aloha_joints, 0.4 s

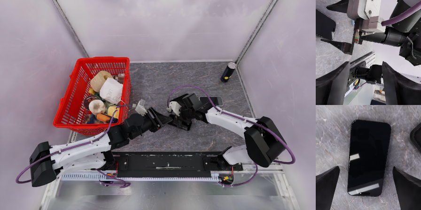R joints 35 84 45 -21 -19 -35, 238 -88 55, 21 54 -81, 96 -27 6, 83. L joints -61 57 31 7 -10 -77, 171 -6 204, 61 -73 -31, -1 -40 92, 48. Camera -109 17 851, 49 3 -87, 1 -100 -3
[-1.062, 0.987, 0.544, 0.124, -0.182, -1.351, 0.57, 0.610, 1.463, 0.794, -0.369, -0.323, -0.602, 0.99]

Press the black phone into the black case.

[-1.062, 0.987, 0.544, 0.124, -0.182, -1.351, 0.57, 0.619, 1.473, 0.780, -0.307, -0.303, -0.553, 1.00]
